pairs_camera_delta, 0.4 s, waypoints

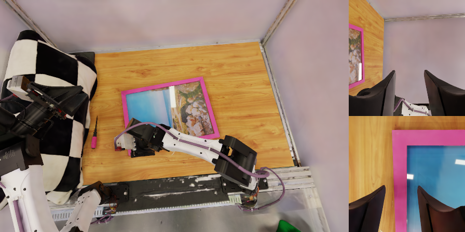R -136 144 787, -52 39 76, -20 -92 34, 45. L -276 -70 510, 52 -75 40, 16 -38 -91, 39. Camera 844, -1 -32 -95

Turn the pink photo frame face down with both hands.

R: position x=-18 y=-3 z=-5 rotation rx=+0.9 ry=-2.0 rz=+0.9 grip=-1 | L: position x=+4 y=-2 z=-50 rotation rx=+3.0 ry=+6.0 rz=+1.5 grip=+5
